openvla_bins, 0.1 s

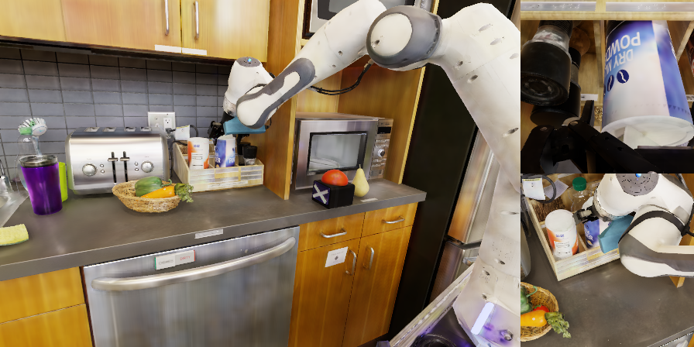R -128 -113 1043, -28 60 75, -91 9 -41, 87. Camera 367, 5 -96 -29

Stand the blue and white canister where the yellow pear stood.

128 128 128 128 129 129 255
